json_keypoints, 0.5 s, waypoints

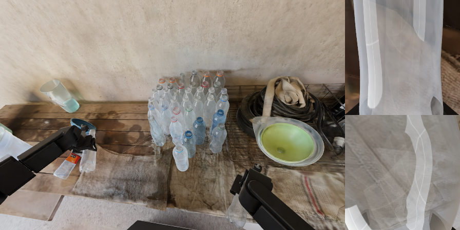R 325 -369 53, -11 -1 -99, -50 -86 7, 55. L 473 388 53, -7 -3 -100, 30 -95 0, 55. Camera 220 -184 704, 61 17 -78, 12 -99 -13
{"right": {"points": [338.6, -367.2, 172.2, 344.0, -336.5, 50.4, 306.7, -401.3, 55.5]}, "left": {"points": [481.4, 390.8, 172.9, 483.9, 351.9, 53.3, 461.4, 423.6, 53.1]}}

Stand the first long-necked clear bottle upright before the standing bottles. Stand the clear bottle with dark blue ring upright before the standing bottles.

{"right": {"points": [303.5, -342.5, 242.8, 339.5, -323.7, 125.0, 307.5, -382.3, 124.9]}, "left": {"points": [435.8, 378.5, 242.4, 470.5, 351.8, 125.6, 451.4, 417.0, 124.8]}}
